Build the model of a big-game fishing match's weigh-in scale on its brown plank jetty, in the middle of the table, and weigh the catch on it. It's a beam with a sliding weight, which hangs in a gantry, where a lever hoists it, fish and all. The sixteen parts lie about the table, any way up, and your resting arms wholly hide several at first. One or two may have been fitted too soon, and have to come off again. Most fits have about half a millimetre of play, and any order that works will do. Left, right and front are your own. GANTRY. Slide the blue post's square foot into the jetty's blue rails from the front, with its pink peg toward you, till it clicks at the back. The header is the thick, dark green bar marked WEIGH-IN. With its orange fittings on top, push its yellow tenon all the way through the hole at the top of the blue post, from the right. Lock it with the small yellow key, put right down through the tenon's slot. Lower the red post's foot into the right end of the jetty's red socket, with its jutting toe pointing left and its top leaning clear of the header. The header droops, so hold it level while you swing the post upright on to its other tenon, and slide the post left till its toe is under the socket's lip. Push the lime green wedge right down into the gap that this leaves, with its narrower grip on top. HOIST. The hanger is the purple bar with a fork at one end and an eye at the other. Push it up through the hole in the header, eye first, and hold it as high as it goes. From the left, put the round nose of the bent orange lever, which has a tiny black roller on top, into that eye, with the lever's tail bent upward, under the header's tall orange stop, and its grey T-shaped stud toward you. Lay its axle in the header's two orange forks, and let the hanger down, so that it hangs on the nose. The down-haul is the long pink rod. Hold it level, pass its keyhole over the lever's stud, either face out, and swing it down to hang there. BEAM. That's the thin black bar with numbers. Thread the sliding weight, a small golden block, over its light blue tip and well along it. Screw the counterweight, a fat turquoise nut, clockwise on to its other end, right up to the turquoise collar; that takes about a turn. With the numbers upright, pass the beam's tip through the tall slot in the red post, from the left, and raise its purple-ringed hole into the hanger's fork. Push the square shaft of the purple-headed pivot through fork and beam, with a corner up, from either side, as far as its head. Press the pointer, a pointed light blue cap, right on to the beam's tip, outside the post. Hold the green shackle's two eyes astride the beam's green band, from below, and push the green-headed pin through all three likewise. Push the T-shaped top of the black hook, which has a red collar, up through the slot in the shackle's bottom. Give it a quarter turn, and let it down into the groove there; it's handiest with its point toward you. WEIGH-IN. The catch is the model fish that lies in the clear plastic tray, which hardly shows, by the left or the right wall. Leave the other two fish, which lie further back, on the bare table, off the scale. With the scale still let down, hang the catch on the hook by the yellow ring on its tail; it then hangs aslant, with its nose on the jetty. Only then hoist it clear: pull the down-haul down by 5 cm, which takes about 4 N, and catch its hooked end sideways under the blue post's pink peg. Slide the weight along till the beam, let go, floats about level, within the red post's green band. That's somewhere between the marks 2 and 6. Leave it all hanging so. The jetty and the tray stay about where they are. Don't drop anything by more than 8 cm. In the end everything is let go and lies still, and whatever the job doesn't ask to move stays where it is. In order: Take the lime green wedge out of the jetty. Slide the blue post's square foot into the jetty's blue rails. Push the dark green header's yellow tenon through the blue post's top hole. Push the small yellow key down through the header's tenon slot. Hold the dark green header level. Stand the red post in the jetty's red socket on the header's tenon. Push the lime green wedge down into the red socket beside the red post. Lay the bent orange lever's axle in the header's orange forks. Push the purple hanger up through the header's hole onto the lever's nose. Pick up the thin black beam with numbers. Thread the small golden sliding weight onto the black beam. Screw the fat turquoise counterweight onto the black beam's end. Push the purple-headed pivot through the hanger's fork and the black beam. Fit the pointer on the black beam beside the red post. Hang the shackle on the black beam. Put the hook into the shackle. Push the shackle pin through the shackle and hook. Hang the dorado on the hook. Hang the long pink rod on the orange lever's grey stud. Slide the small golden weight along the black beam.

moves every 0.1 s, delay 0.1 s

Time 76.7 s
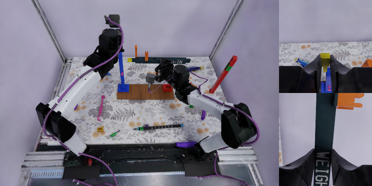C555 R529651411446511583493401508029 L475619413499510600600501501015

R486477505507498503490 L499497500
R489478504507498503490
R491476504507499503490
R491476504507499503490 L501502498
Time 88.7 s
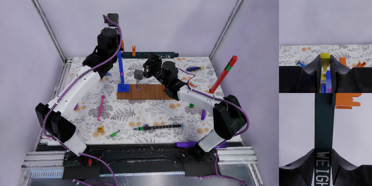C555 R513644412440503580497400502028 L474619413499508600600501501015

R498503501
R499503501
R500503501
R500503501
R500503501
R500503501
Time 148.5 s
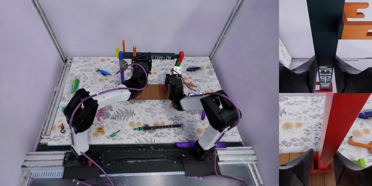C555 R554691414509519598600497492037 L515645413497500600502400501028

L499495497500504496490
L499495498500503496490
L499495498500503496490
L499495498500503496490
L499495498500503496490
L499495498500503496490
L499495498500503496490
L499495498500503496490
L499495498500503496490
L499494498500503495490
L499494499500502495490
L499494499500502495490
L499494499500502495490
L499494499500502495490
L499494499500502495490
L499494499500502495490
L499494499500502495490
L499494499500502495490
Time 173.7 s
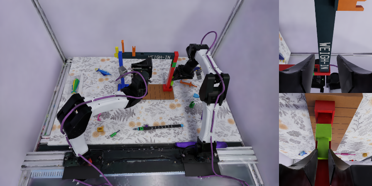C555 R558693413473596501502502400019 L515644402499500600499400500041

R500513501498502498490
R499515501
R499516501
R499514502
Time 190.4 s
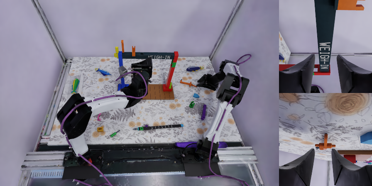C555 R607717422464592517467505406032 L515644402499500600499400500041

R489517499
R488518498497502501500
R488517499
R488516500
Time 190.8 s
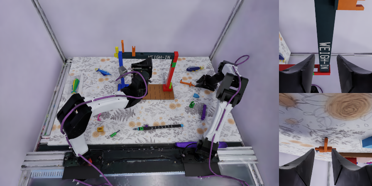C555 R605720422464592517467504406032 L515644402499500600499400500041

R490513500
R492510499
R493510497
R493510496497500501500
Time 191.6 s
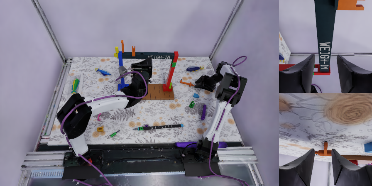C555 R603722422463592517467504406032 L515644402499500600499400500041

R498504499
R500502499
hold
hold
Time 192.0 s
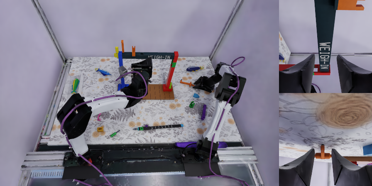C555 R603723422463592516467503406032 L515644402499500600499400500041

R501499500500501500468
R501500500500500500468
R501499500500500500480
hold
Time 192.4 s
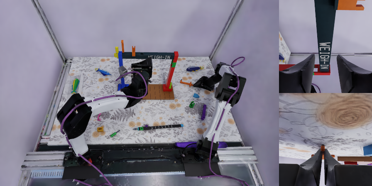C555 R603723422463592516466503406005 L515644402499500600499400500041

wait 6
R501492500
R501485500
R501478500
R501473501
R501476502
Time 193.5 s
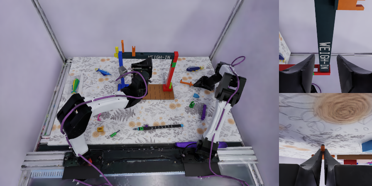C555 R603721422463592515466501406006 L515644402499500600499400500041

R501481501
R501484501
R501485502
R502485503503500499496
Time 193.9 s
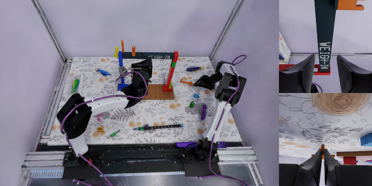C555 R602719421462592513466500406006 L515644402499500600499400500041

R502486503503500499496
R502487504503500499496
R501488503503500499496
R500491502
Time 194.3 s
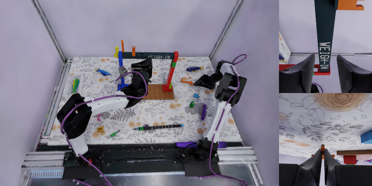C555 R602717421462592514466501406006 L515644402499500600499400500041

R500494501
hold
R499503499
R499505499
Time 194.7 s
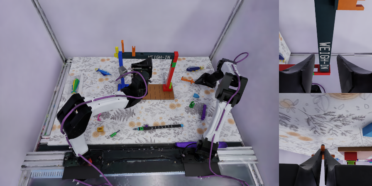C555 R603715422463592517466503406006 L515644402499500600499400500041

R500505499
R499505499
R499505499
R499505499
R500505499
R500505499
R499504499
R499504499
R499504500
R500502500
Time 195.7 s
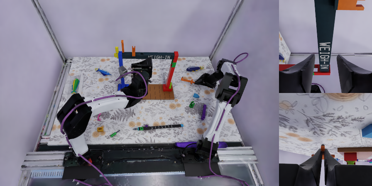C555 R603715422463592516466503406006 L515644402499500600499400500041

R500502500
R500502500
R494490496503497496496 L486500495496502498500
R488478491507493492496 L472500490493504496500
R489475491507493492496 L472500488492504496500
R488461494511491488496 L463496486491505494500
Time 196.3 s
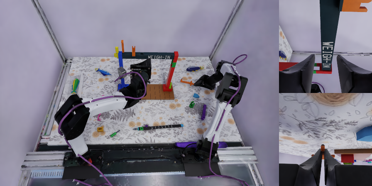C555 R600716417463592514469502405006 L511645400501505600498400505041

R490456497514491486496 L461496486490506493500
R488461489513491486496 L457507483486507494500
R492470491510493488496 L466510486487506496500
R493472491511492487496 L468510485487507495500
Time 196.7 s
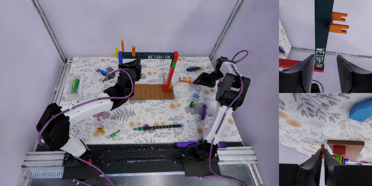C555 R595705414469593522477515404006 L498640396504511599490401511041

R493473490511492486496 L468514484486508495500
R490472484512491485496 L461518482483509495500
R492473490511493487496 L467513484486507496500
R494473491512493486496 L469510482487508495500
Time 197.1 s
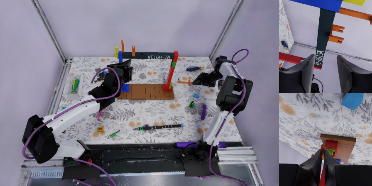C555 R592699409475593527486524404006 L487639392510520598484403521041

R495478489513493486496 L470514480485509495500
R493482482512492485496 L463519480483509494500
R495483487511493487496 L470516482486507495500
R495480493513492487496 L473514479486508494500
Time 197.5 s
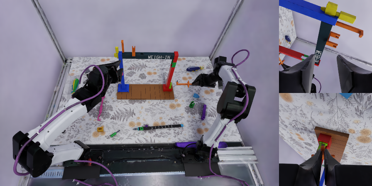C555 R588694403480592533495533406006 L475639388515528595479407530041

R494482495514492487496 L474515478484510494500
R490485489514491486496 L465516478483510493500
R493485493512492488496 L473511481486508494500
R493482497513492488496 L478505477487510493500
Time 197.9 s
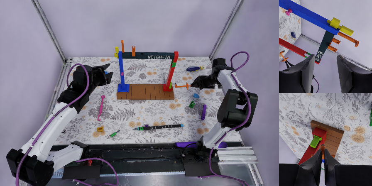C555 R584691398484590540505541409006 L462642384519538591475413542041

R493483500514491488496 L479502475487512492500
R488486496513490488496 L470498475487512491500
R490486498512492489496 L476496478491510493500
R490483501513491489496 L482495474491513493500
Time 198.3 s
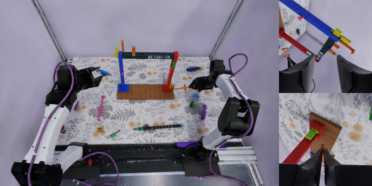C555 R580688395485587546517548414006 L450642380524547585469421552041

R488484503514490489496 L483496472490515492500
R485486502514488489496 L475495473489514492500
R478484503516485489496 L486503486491512493500
R474481506518482488496 L507513496493514494500
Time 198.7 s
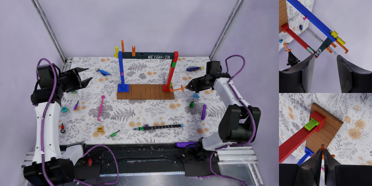C555 R574686393484584552529554421006 L439641376530552580467427560041

R469481510519480488496 L518512497496512495500
R466481514519478489496 L515506497498509496500
R465482515519478490496 L508503496499505497500
R463482515520478491496 L506503496499504497500
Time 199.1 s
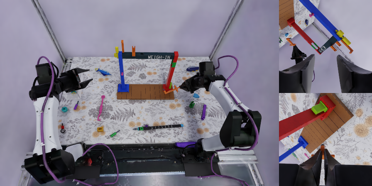C555 R562683393477578558549561438006 L443643376538554575470430565041

R460481513520478492496 L505503497499504498500
R458481511520477493496 L505503497499504498500
R457479509521477494496 L504504497499503498500
R455479508521477495496 L502504498
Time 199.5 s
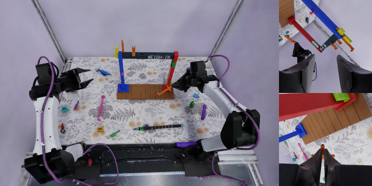C555 R549680393467572561565565460006 L444643375541553575471430565041

R454479505521477495496 L501504499
R453479503521477496496
R467482505517484497496
R467482504518484498496
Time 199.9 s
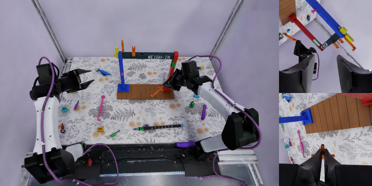C555 R535677391454564561573566485006 L445644375542553574471431566041

R465482502518483498496
R469484502516486499496
R465483498517484499496
R464482497518483499496
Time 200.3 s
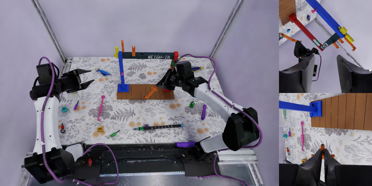C555 R527674389446559560575566502006 L445644375542553573471431566041

R469484499516486500496
R465482496517485500496
R463481495518484501496
R468483496516487501496
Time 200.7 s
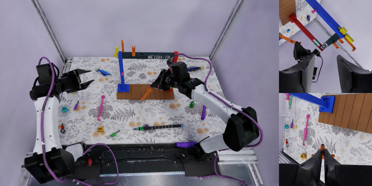C555 R517671385438553557574564521006 L445644375542553574471431566041

R465483492517485501496
R464482491518485501496
R469483492517487502496
R466482489518485503496
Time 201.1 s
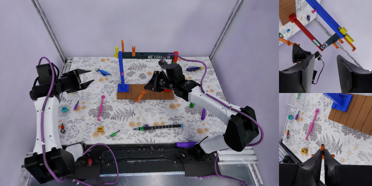C555 R508669379429547552569561540006 L445644375542553574471431566041

R465481488519485503496
R469481490517487503496
R465478485518485504496
R466477484519485504496
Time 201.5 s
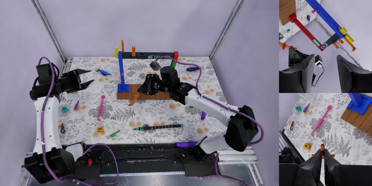C555 R500666373421542546562556555006 L445644375542553574471431566041

R469479486517487504496
R467478482518486505496
R467477480519486506496
R471477483517488506496
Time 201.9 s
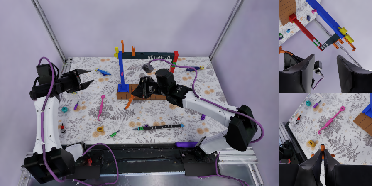C555 R491663365415536538552550570006 L445644375542553574471431566041

R468475480518487508496
R468474480518488510496
R469474482517489511496
R464471489517492514496
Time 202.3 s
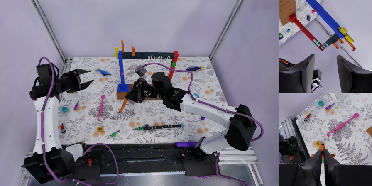C555 R483660357408527529539543582006 L445644375542553574471431566041

R460467499516496518496
R461467504515498519496
R462463516512503522496
R464456527510508525496
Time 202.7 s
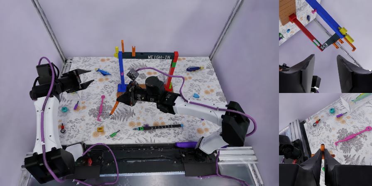C555 R473659354404517524529539587006 L445644375542553574471431566041

R469453531508511525496
R472448538505513528496
R476443541503515531496
R483445534503513528496
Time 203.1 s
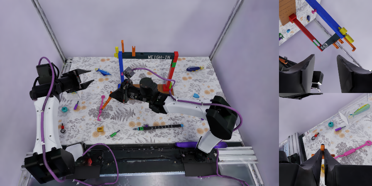C555 R465657363405503532530543585006 L445644375542553574471431566041

R488449537502513529496
R493451537501513530496
R494452533502511528496
R498455533501511527496
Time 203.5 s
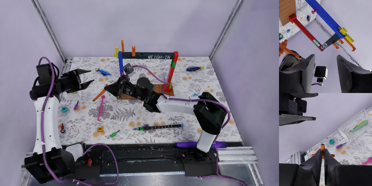C555 R460654371409489540530551581006 L445644375542553574471431566041

R501455529502510527496
R502453528502510527496
R503457524502509524496
R506461521502508522496
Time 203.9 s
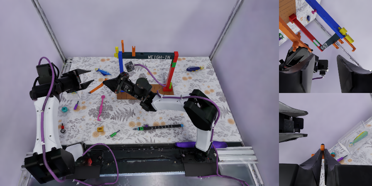C555 R458652377414478546527557578006 L445644375542553574471431566041

R507461518503507521496
R507463517503507521496
R507465517503507520496
R507467517502506520496
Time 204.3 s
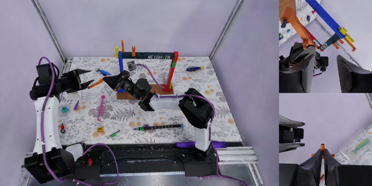C555 R459650380418471550524561576006 L445644375542553574471431566041

R508467516502506519496
R508467513503505517496
R508468510503505514496
R507469507504504512496
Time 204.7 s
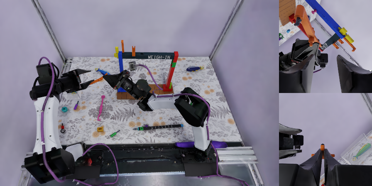C555 R459649383422466552521563574006 L445644375542553574471431566041

R506470506503504511496
R505472506503504510496
R505473506503504510496
R505476505503503509496
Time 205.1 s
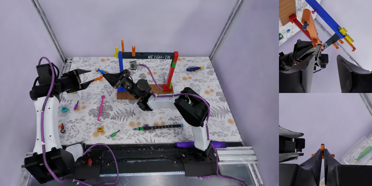C555 R459645384424461553520563575006 L445644375542553574471431566041

R504486503502502506496
R502496502
R500502502
R499503501
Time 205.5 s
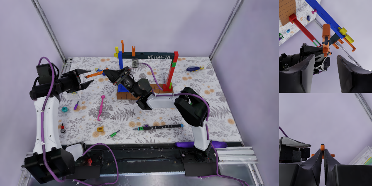C555 R460641385428456554517563575006 L445644375542553574471431566041

R499502500
hold
hold
L504503505
L507507510
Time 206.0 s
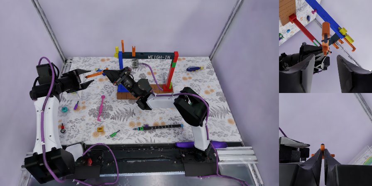C555 R460642385428456554518563575006 L444644375542553574471431566041

L509509513501500501500
L508505512
L506501512504501502500
L505498512505500502500
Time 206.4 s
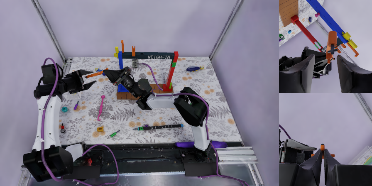C555 R460642385428456554518563575006 L447648377542555572471433568041

L505499512504501502500
L506500512504501501500
L507500511504501501500
L507500511504501501500
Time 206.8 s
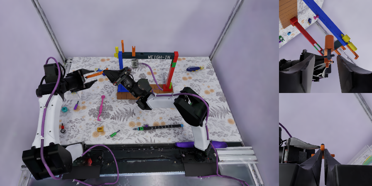C555 R460642385428457554518564575006 L447649380541555572471433568041

L506498509504501501500
L504497507504500501500
L503496505504500501500
L503495504504500501500
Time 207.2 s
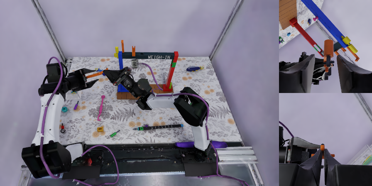C555 R460642385428457554518564575006 L448651381541555572471433568041

L503494503504501501500
L503494503504501501500
L503494502503501501500
L502495501
